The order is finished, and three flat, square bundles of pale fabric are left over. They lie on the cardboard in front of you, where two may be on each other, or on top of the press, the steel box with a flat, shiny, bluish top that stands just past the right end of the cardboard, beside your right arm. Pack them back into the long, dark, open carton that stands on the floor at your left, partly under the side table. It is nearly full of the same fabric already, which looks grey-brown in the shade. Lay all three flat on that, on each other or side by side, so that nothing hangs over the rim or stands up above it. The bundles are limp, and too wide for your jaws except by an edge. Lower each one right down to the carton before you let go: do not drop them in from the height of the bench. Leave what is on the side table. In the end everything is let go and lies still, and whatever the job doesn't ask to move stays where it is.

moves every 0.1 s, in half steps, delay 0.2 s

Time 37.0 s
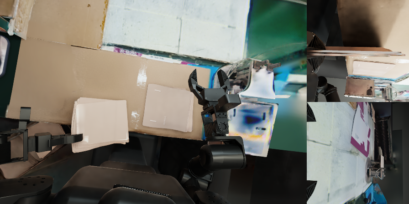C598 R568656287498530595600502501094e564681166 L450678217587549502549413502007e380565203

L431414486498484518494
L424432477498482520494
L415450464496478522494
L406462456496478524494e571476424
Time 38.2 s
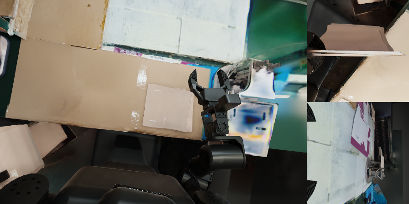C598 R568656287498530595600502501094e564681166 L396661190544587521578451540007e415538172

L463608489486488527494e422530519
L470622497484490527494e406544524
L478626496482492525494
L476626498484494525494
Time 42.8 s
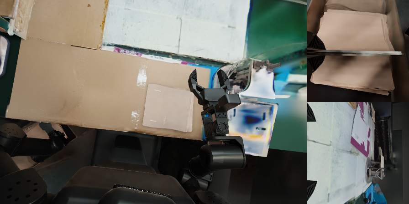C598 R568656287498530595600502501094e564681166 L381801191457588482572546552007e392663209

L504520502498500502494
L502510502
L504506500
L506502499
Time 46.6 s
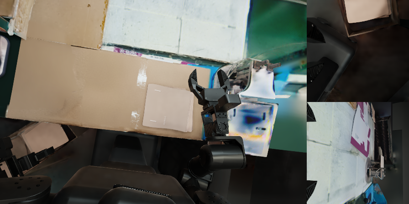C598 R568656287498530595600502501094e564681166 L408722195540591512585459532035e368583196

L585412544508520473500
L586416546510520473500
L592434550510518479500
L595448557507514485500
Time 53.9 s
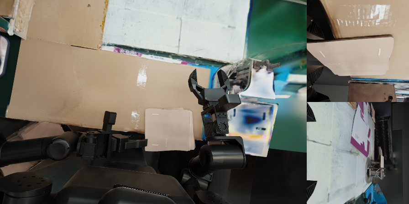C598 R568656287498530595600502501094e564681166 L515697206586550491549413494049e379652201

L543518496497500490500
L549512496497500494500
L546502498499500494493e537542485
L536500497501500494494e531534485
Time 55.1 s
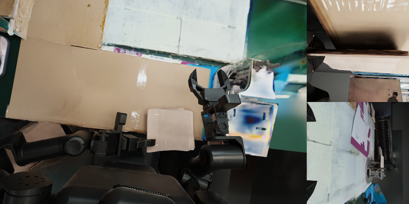C598 R568656287498530595600502501094e564681166 L527699204590542490542409495006e388663198

L500494504
L500496504
hold
hold
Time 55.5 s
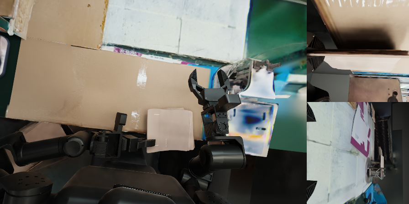C598 R568656287498530595600502501094e564681166 L527699204590543490543410495005e387662198

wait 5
L478488504500498500496
L455476506500496502496
L439468507500496504496
L435462506500496504496
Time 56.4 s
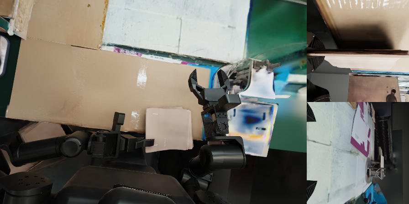C598 R568656287498530595600502501094e564681166 L522696206590544491543410495005e382656199

L421456511499494506496
L409448510499494506496
L397444511501494506496
L389442510499494508496
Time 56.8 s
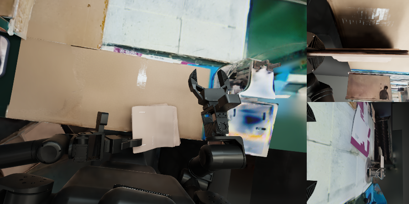C598 R568656287498530595600502501094e564681166 L505687209588546495546411498005e372630202

L385442510499494510496
L387444510501494510496e586214524
L384446514501492512496e619252474
L382448514499492512496
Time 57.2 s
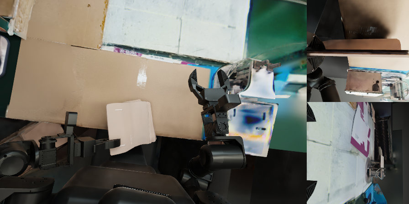C598 R568656287498530595600502501094e564681166 L482673212587549500549413500005e375580207

L382446520501490512496
L379450524503490512496
L380454514501488514496e585440401
L379460503499486516496e565464403
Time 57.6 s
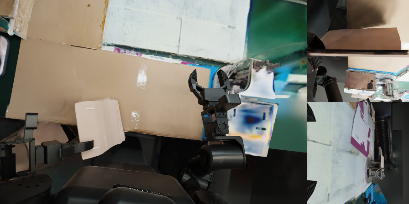C598 R568656287498530595600502501094e564681166 L459660214584554504554416503005e398545195

L382464494501482516496
L383472482500482518496
L387482466496478518496e534498429
L386488454496476520496e527504426
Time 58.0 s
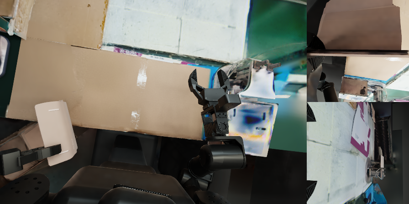C598 R568656287498530595600502501094e564681166 L435653211577563511562423510005e412538178

L390498444496474522496
L391506436494474526496
L401520437492474525496
L407534442490476527496
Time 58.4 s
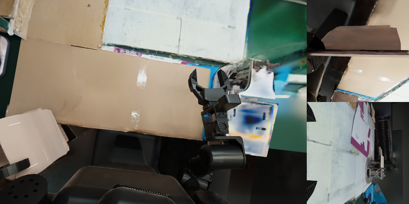C598 R568656287498530595600502501094e564681166 L413652199563575519571434524005e417538167

L422550451486478525496
L431564460484480525496
L444582469482484525496
L452594480480486524496
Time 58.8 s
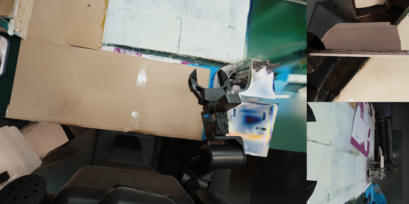C598 R568656287498530595600502501094e564681166 L395663189543588519578453541005e414540165

L465608489480490522496
L470618493478492522496
L476622496478492522496
L474624496478494522496
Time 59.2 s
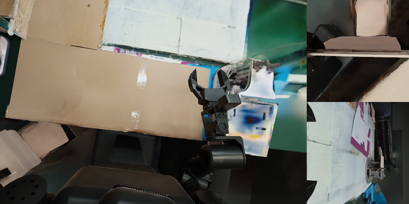C598 R568656287498530595600502501094e564681166 L385685186523597507581477554005e398548168

L474620496480496520496
L470616493482498521496
L473602492484498519496
L475590492486498517496
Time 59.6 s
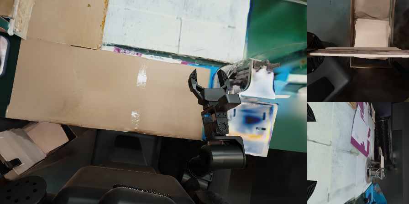C598 R568656287498530595600502501094e564681166 L379711186506600493582500558005e379564176

L477574492489500513496
L481560490491500509496e470562540
L483542492493498507496e481542530
L489528491493500507496
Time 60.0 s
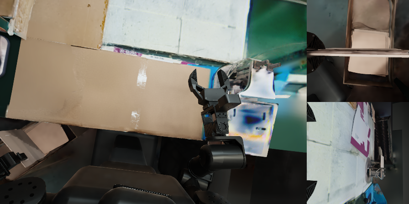C598 R568656287498530595600502501094e564681166 L375727185496599486581512558005e369580182

L490514495
L497504494
L495500494
L497502494
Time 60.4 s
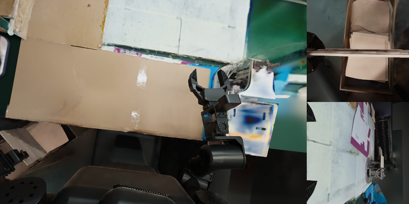C598 R568656287498530595600502501094e564681166 L374730185493598483580515558005e367585186

L497502494
L497500494
L496500496
hold
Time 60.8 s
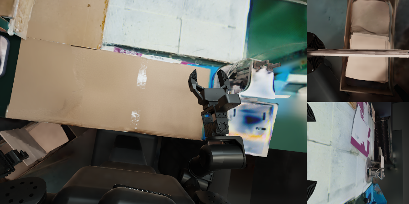C598 R568656287498530595600502501094e564681166 L373730185493598483580516558005e367585186

hold
hold
hold
hold
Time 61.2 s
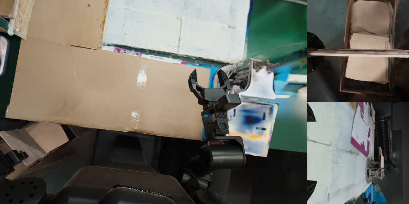C598 R568656287498530595600502501094e564681166 L373730184493598483580516558005e366585186

L489516491
L475530482498500502496
L460546472495500506496
L453556468497500506496
L447562459495500506496
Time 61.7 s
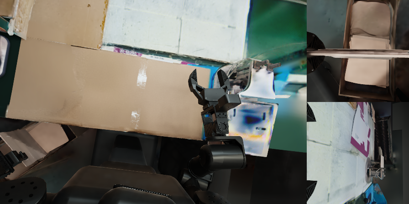C598 R568656287498530595600502501094e564681166 L369736181491598482580518558005e365591188

L440566455495500508496
L440568457495500508496
L440568455495500508496
L455564468495502508496
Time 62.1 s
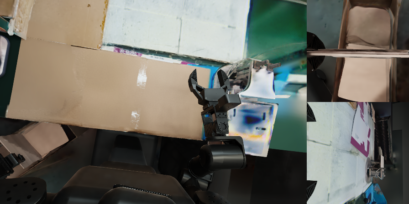C598 R568656287498530595600502501094e564681166 L358750173487597479579522557005e364604193

L472558479495502506496
L506552505498500504496
L524544520
L553544539
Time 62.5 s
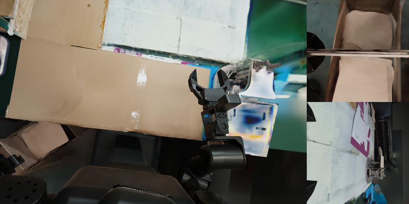C598 R568656287498530595600502501094e564681166 L352762169483596477578528556005e365618198

L566546554
L573554559500500500496
L572558554
L562564550
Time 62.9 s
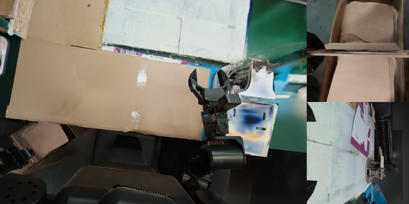C598 R568656287498530595600502501094e564681166 L364772177482595475578529556005e368629202

L552568547e529566509
L541568540e532566503
L534568527
L525566518
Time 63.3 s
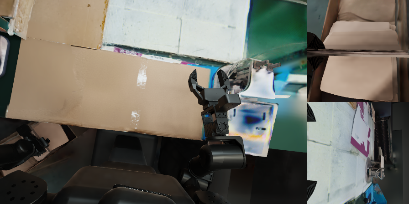C598 R568656287498530595600502501094e564681166 L375785186482595476578529556005e374642206

L523564518
L513552513
L507544509
L501530506
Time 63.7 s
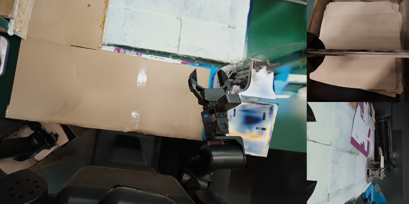C598 R568656287498530595600502501094e564681166 L381798189483595476578528556005e382653207

L502520504
L500510504
L500504502
hold
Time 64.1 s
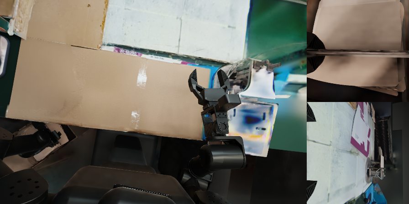C598 R568656287498530595600502501094e564681166 L381803190482595476578529556005e386658207

hold
L504500504500500502514
L506500505500500502505
L512496505504500498512
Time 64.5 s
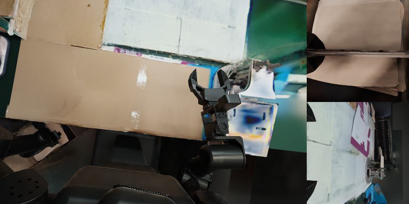C598 R568656287498530595600502501094e564681166 L380803190481595475578530556007e386658207

L515492507506500495508
L518476504511500491516
L516464501517502489512
L519440494517502489515
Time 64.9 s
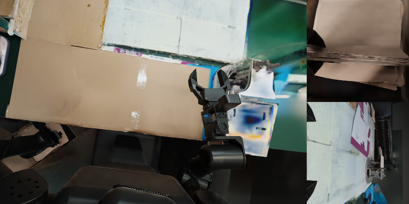C598 R568656287498530595600502501094e564681166 L383801191484597481579524557021e383655206

L521422490517500491510
L515404489510500495513
L517394487502500498509
L512400497498500502511
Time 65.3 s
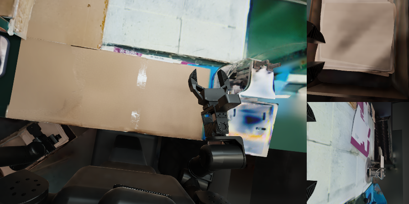C598 R568656287498530595600502501094e564681166 L385788191488599492580514558035e375645204

L512410501496500504508
L510436503498498504507
L510458503
L508480503
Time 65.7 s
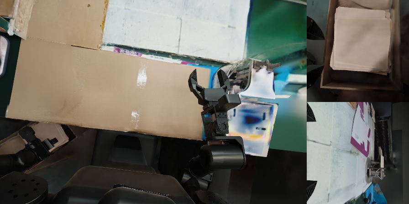C598 R568656287498530595600502501094e564681166 L386768190485598490580518558048e367629202

L502492502
hold
hold
hold
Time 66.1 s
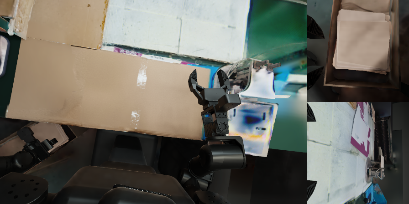C598 R568656287498530595600502501094e564681166 L387765190486598490580517558050e367626201

hold
hold
hold
hold
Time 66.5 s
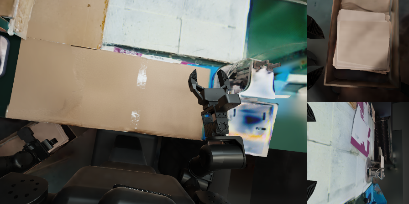C598 R568656287498530595600502501094e564681166 L387765190486598490580517558050e366626201

hold
hold
hold
hold
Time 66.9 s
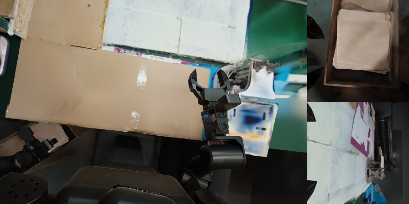C598 R568656287498530595600502501094e564681166 L387765190486598490580517558050e366626201

hold
hold
hold
hold
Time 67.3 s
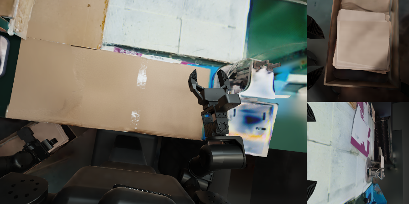C598 R568656287498530595600502501094e564681166 L387765190486598490580517558050e366626201

done
